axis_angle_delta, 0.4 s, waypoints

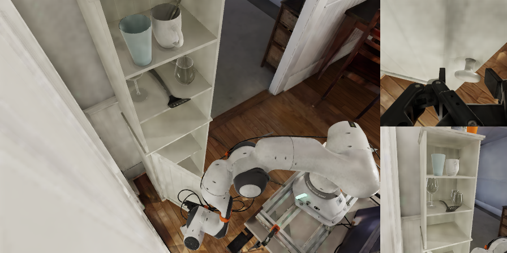R 280 347 -13, 34 -51 -79, -83 -55 0, 55. Camera 79 605 1396, 41 -34 -85, -63 -77 0

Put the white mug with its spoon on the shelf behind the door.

position: -0.9 1.8 14.4; rotation: -0.77 -0.43 0.48 1.6; gripper: 5.5
